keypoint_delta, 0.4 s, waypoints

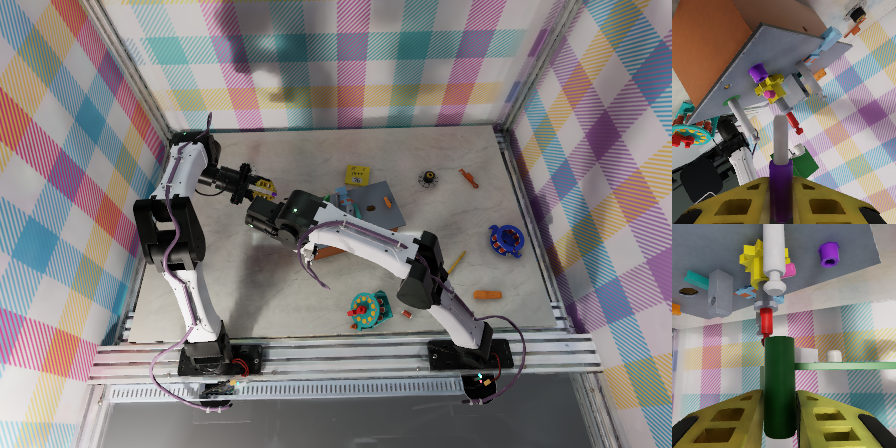R -44 738 467, 22 63 75, -96 -2 30, 16. L -167 761 522, 89 46 -6, 32 -53 78, 10. Camera 959, -1 87 49, 100 1 0

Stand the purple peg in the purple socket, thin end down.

R497509488484487513514489502 L491514508504489496514476508
